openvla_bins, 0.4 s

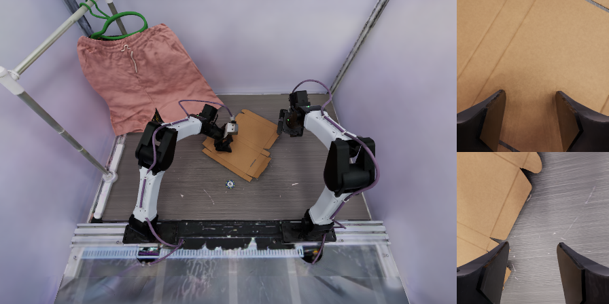R 257 -86 914, 0 1 100, 99 15 0, 50. L 13 -34 979, 82 35 45, -10 86 -49, 55. Camera 855, -1 -49 -87

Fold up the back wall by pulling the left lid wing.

128 128 128 128 128 128 142 127 128 127 128 136 135 155
